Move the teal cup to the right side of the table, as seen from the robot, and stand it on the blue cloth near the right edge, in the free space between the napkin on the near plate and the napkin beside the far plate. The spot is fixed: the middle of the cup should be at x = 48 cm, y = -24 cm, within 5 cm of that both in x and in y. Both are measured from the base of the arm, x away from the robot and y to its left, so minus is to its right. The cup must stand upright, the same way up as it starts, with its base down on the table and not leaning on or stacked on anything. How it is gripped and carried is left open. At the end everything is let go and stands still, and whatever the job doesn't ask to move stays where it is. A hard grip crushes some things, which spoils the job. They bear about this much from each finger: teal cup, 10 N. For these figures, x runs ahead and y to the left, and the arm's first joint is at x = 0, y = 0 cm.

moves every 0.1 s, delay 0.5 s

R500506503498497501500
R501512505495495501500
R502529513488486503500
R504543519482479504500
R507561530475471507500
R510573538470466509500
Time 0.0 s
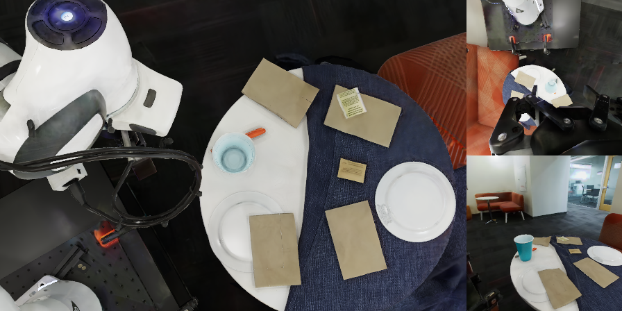C582 R461712286498599483453514587088e393637201

R512581544467463511500
R513586547466462513500
R514587546465463513500
R515586545465465513500
R516586543466467512500
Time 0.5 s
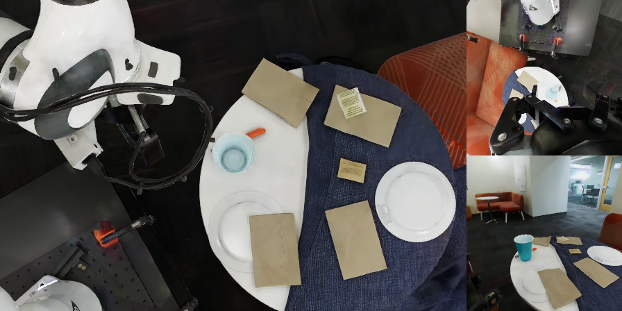C582 R461725289501594465436528572088e403635211

R517586541467468511500
R519586537468469510500
R522585533468470508500
R525584529469471507500
R527584525471472506500
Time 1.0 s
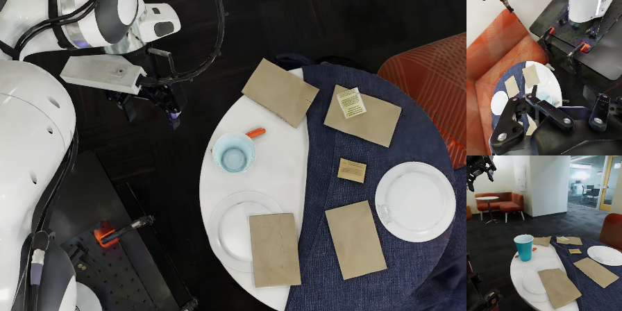C582 R465757301518573434410539518088e435645245

R530581518473474505500
R532577512474476505500
R534566504478480504500
R534556499481483503500
R531541496486487502500
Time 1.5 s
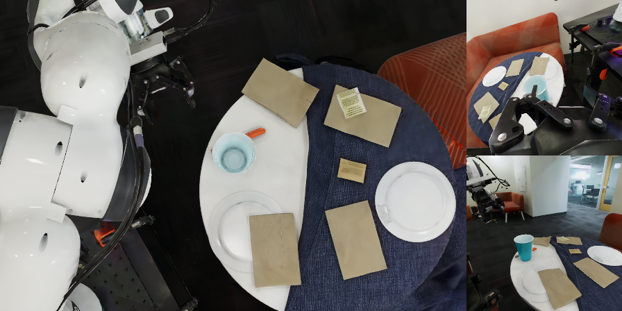C582 R471791310542548423409525465088e447676275

R528530495490490501500
R522518499494494501500
R517510501497496500500
R511504505
R508500507
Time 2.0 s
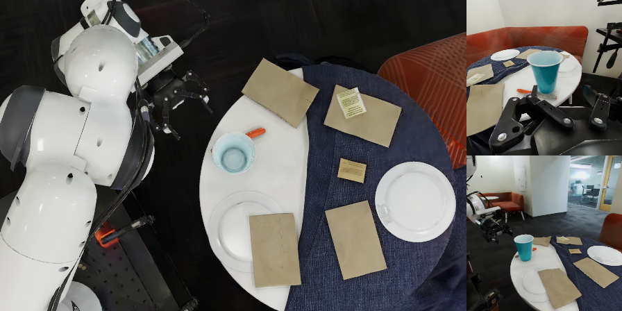C582 R481820310562530427423505436088e444704287

R506499508
R506499508
R506499508
R505499507
R504499506
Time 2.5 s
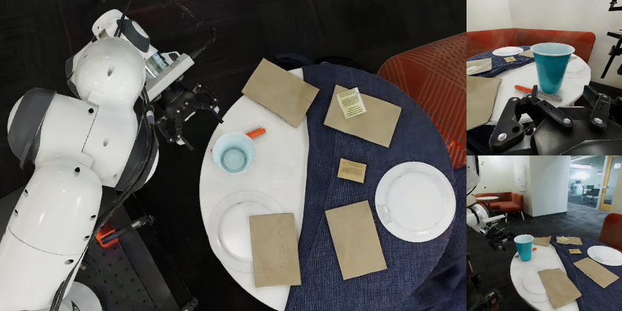C582 R486827306565526429426500432088e444711287

R503500504
R501500502
hold
hold
hold
hold
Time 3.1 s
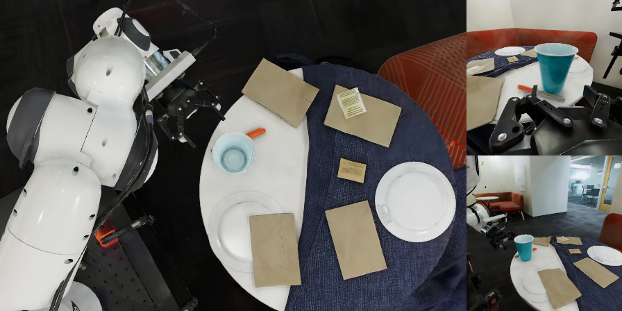C582 R487827308566526430427500431088e444711287

hold
R503502497
R505503494
R513506485
R519509477
R524508470
R526507465
R524503466
R521499469
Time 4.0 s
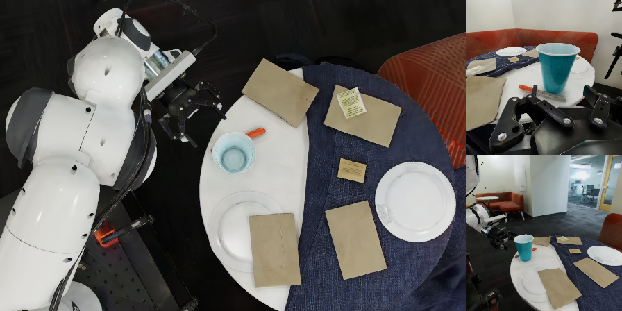C582 R488827308567525430428500431088e444712287

R515495474
R511493478
R506491484503501500500
R502491487503501499500
R499492490503501499500
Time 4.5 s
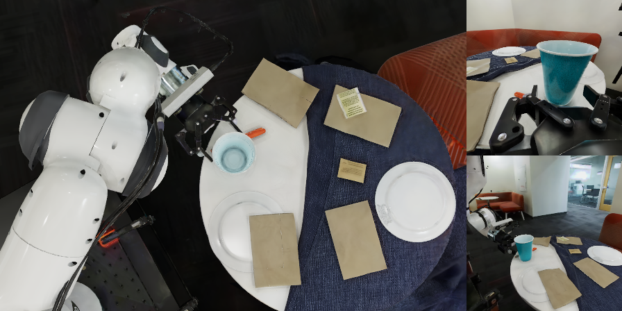C582 R498831299567524430428498431088e448712286

R498493492503500499500
R497494493503500499500
R498494493503500499500
R498494493503501499500
R498493493503501499500
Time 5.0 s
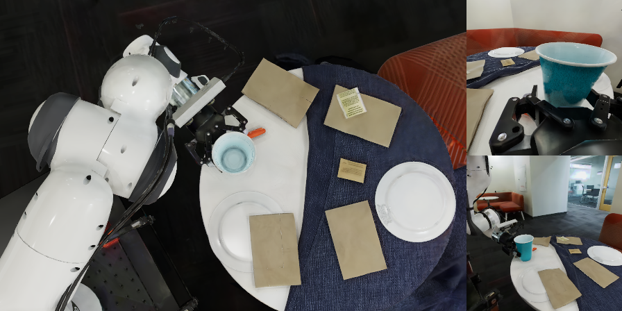C582 R503831294567524429428497431088e452710284

R498494494
R498496495
R498498496
R497500498
R497501499
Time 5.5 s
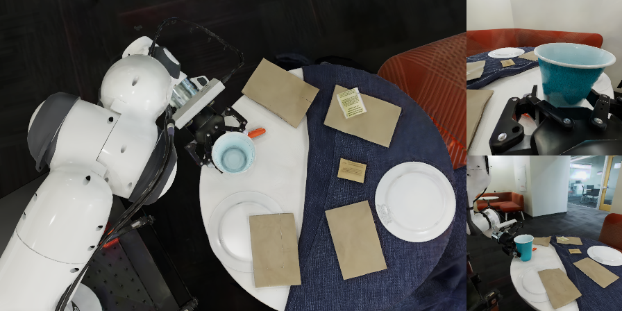C582 R503831293567524430428498431088e452709284

R498502501
R499502502
R500502501
hold
hold
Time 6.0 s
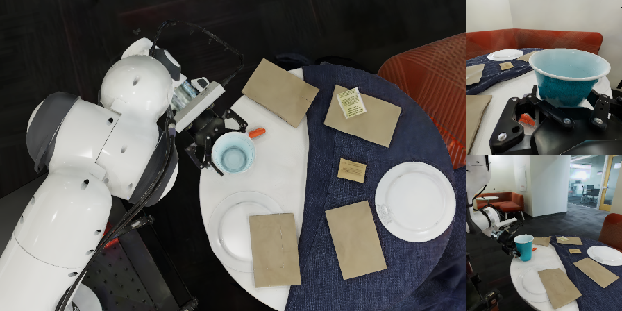C582 R503829292567525430428500431088e452706283

hold
hold
hold
R500501502
hold
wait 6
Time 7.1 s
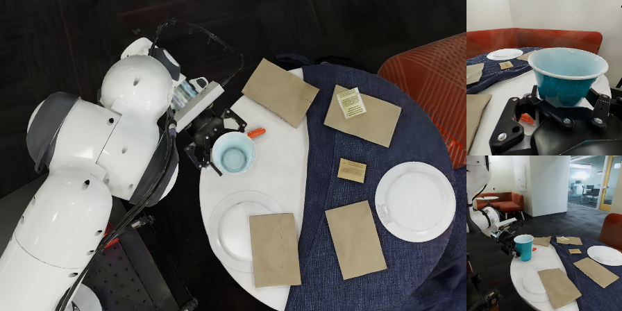C582 R502829292567526430427500431088e453706283

hold
R500497501500500500495
R499495501499500500495
R499490501
R498485502
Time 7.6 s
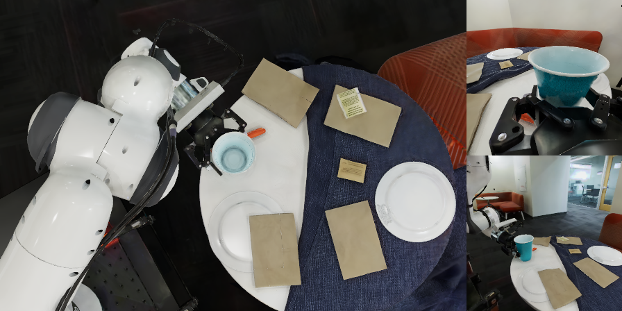C582 R502830292566526430427500431088e453707283

R498477502
R499470502
R499461500
R498455497
R497459495
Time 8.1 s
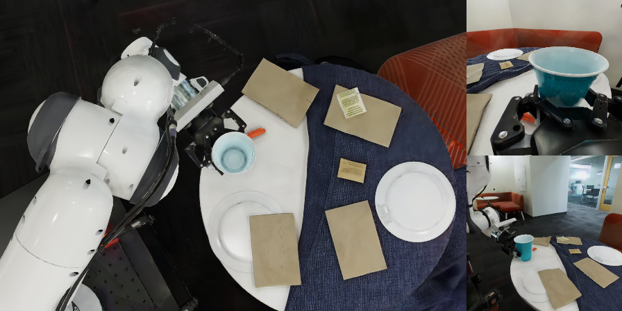C582 R502830292566525430427500431083e453706283

R496465492
R495476490
R494484489500501503500
R494490489500501503500
R494492490500501503500
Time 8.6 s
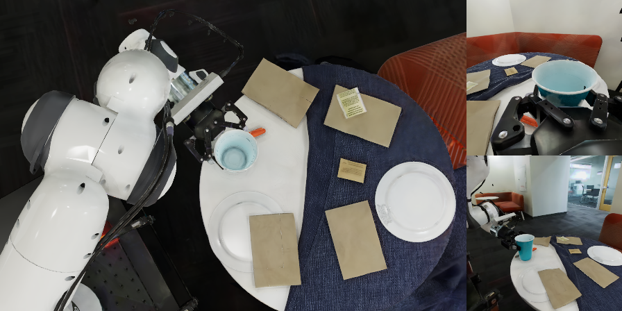C582 R503821295567524430428501431083e452702283

R495493492
R495494493
R496494494
R497496497
R499499498
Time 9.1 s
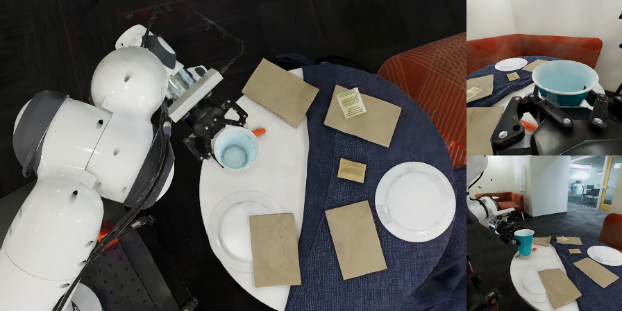C582 R503815295568524431428501430083e452696281

hold
R500502500
R500503501
R501502501
R501502501
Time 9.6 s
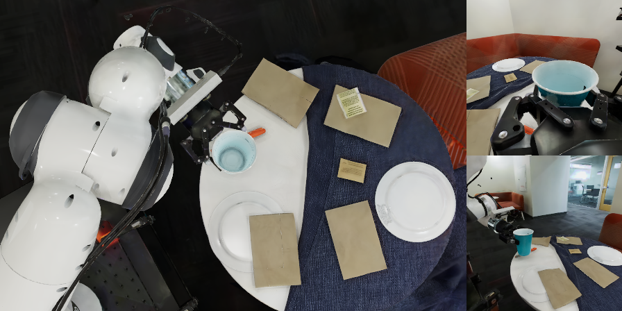C582 R502813293567525430428500431083e452693280

R501502501
R501502501
R501502501
R501502501
R504501497
R507501492
R516501479500501499500
R524500467
R535498450501502498500
R543495439502502498500
R548492432503502497500
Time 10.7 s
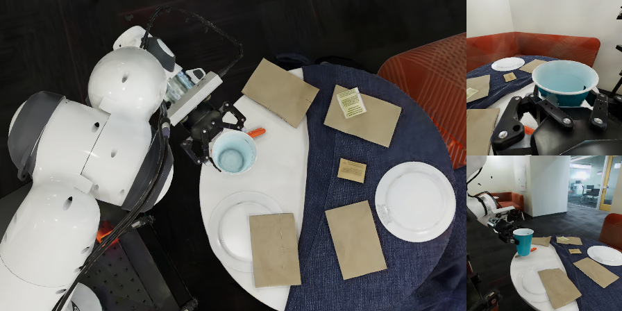C582 R502813292567526430428500431083e453692280

R549490429504501497500
R547489429504501497500
R545489430504501497500
R543489431504500497500
R543490432504500496500
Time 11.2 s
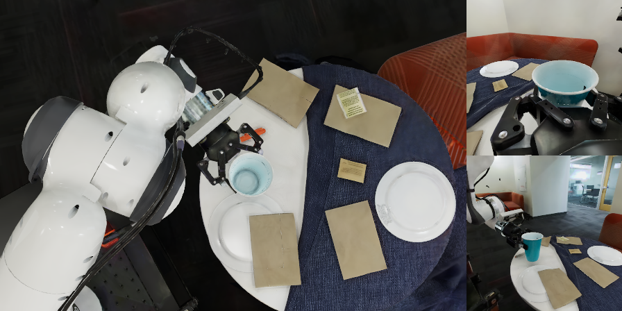C582 R512815278563525427425498434083e458690276

R542491434504500496500
R542493436504501497500
R539496441504501497500
R537499446504500497500
R530508456503499497500
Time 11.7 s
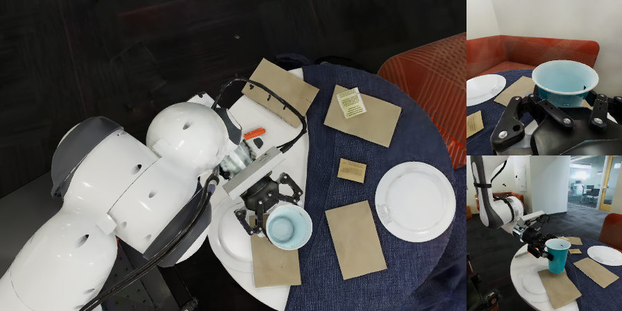C582 R532813250560525424422501438083e468684266

R524517465503499497500
R515526481502498497500
R510533493501498497500
R507533502501497497500
R506530505501497497500
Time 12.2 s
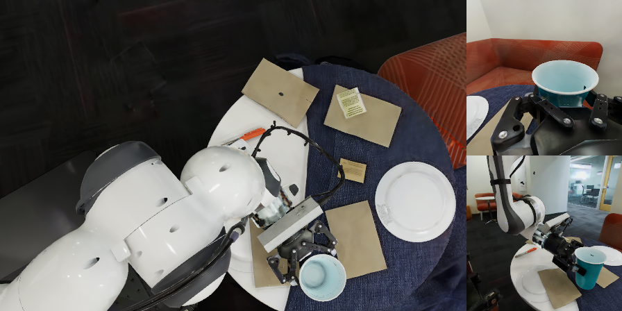C582 R548813226558526423419503441083e475683256

R507524506501497497500
R507518506501497497500
R507512506501497497500
R506508506501497497500
R505505505501497497500
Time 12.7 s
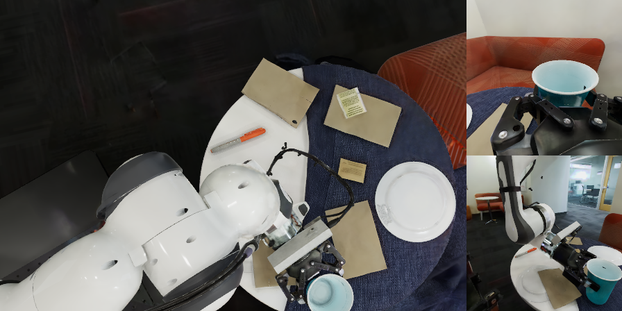C582 R551820217557527422419504442083e480688254

R505504505501498497500
R503504504501498497500
R502503503
R500501502
hold
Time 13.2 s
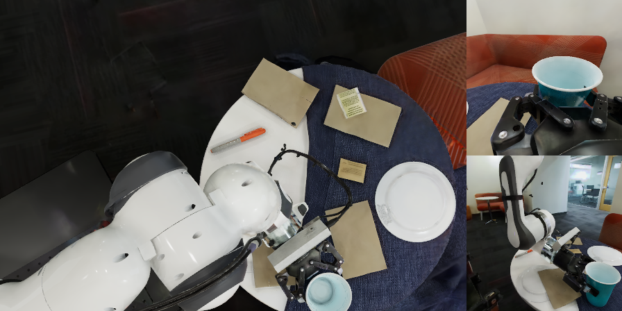C582 R552825218557526423419504441083e481692255

hold
R500498500
R500498499
R500498499
R500498499
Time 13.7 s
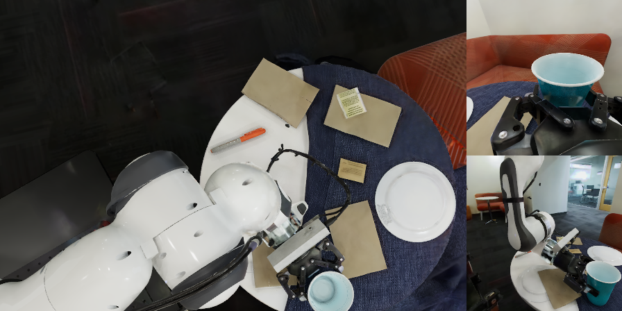C582 R553826219560526424421506440083e481694255

R500498499
R500498499
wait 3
R498499502500500501505
R497499504500500501505
R492499510
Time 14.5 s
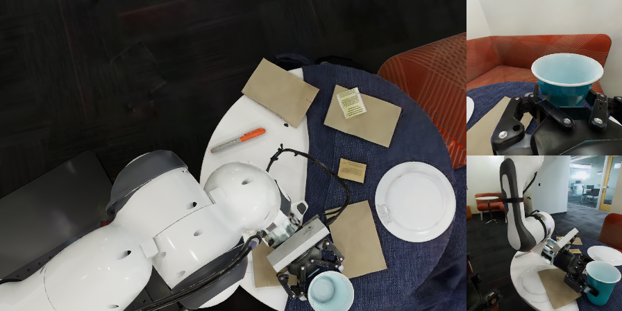C582 R553826219560526424421507440083e481694255

R488498514
R482495522
R476492526
R471483530
R468474533
R470466528
R473461523
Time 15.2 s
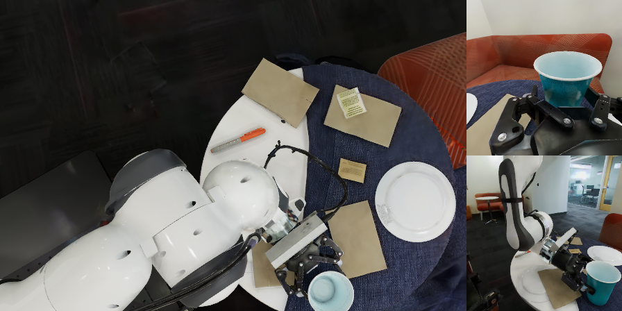C582 R552826222561526425421507439088e480694256

R480465512500502502500
R484471505500503503500
R488480498499503503500
R491487495499503503500
R492492495499502503500
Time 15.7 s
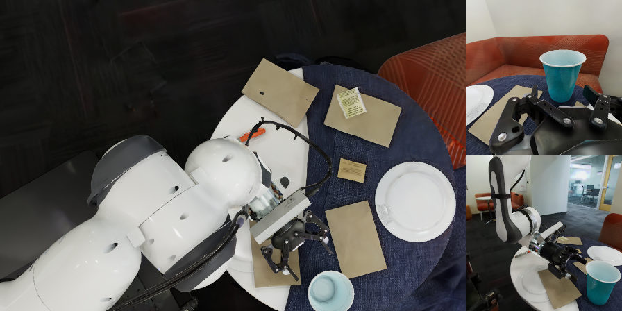C582 R544822234562525425422508438088e476691260

R492495496499502504500
R493495496499502503500
R493495497499502503500
R495495498500501503500
R496496499
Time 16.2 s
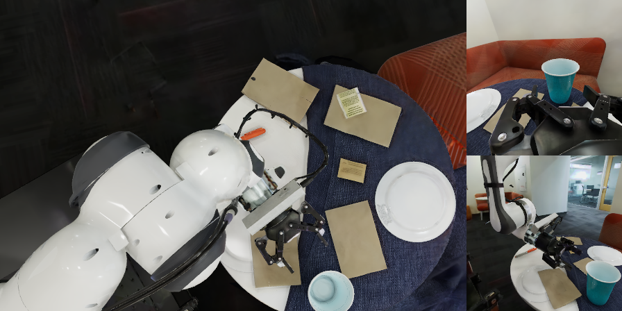C582 R541814238562525425422509439088e473684261

R498497500
hold
R499502500
R500504500
R500504500
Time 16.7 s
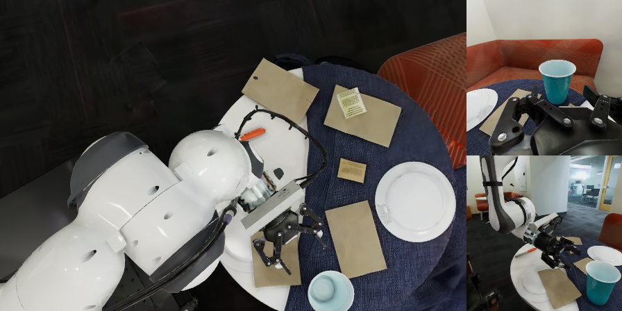C582 R540813237560525424421507439088e472683260

R501503500
R502502500
R502502500
R502501500
R502501499
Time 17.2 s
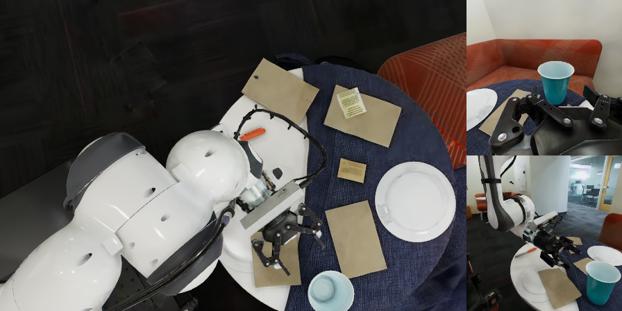C582 R539812237560526424421506439088e472681260

R502501499
R502501499
R502501500
R502501500
hold
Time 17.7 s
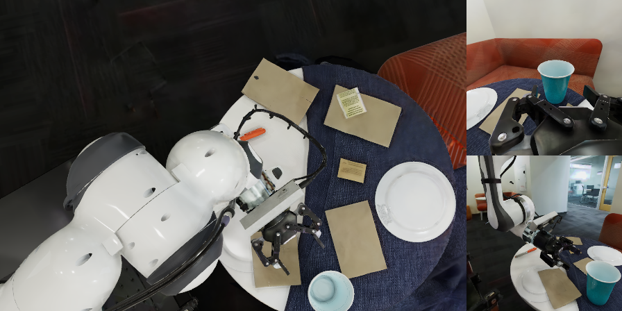C582 R539813237560526424421506439088e472681260

hold
hold
hold
hold
hold
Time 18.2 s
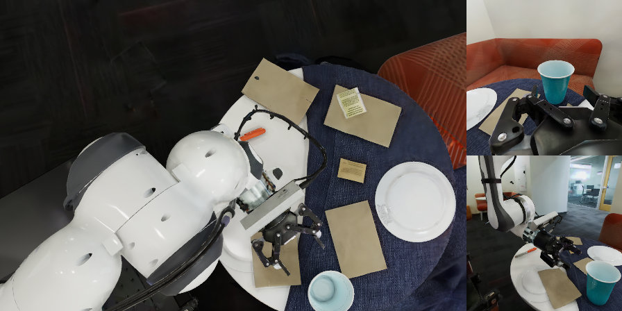C582 R539813236560526424421506440088e472681260

hold
hold
hold
hold
hold
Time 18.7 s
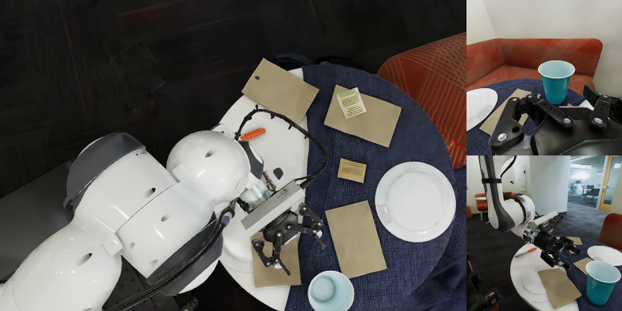C582 R539813237560526424421506440088e472681260

done
